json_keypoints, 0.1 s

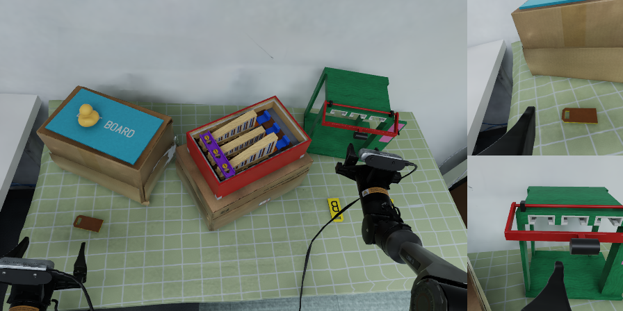R 410 -368 215, 96 -13 -25, -14 -99 0, 55. L 174 310 160, 93 7 -37, -2 -98 -22, 100. Camera 5 2 849, 51 -7 -86, 1 -100 9
{"right": {"points": [294.9, -352.6, 244.3, 415.3, -331.2, 214.9, 405.0, -405.5, 214.6]}, "left": {"points": [62.9, 302.4, 205.3, 172.8, 251.7, 147.2, 175.0, 369.1, 173.7]}}

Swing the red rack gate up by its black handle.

{"right": {"points": [302.3, -352.6, 243.2, 422.7, -331.5, 213.9, 412.5, -405.3, 213.6]}}
